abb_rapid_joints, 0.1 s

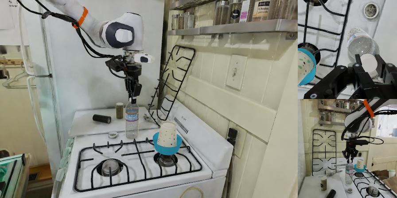R joints 18 5 -3 -120 1 125 11, 543 147 215, 0 0 -100, -4 100 0, 27. Camera 286 -534 478, 42 84 -33, 90 -43 4
MoveAbsJ [18.1,5.3,-3.1,-119.7,0.8,124.9,11.3], vmax, fine, tool0;
g_MoveTo 27.4;

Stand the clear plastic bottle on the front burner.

MoveAbsJ [18.0,3.3,-3.2,-117.8,0.6,120.9,11.4], vmax, fine, tool0;
g_MoveTo 0.0;
